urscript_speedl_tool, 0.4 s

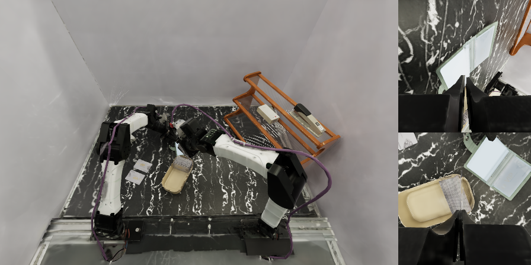R -53 662 409, -49 76 43, 67 1 74, 1. L -123 770 558, 76 64 10, 64 -76 10, 0. Camera 812, 1 79 62, 100 -1 0

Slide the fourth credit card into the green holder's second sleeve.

speedl(in_tool([0.016, 0.088, 0.010, 0.27, 0.13, 0.64]), a=5) # right
rq_move(255) # right
speedl(in_tool([0.008, 0.002, 0.002, 0.00, 0.04, 0.00]), a=5) # left
rq_move(255) # left
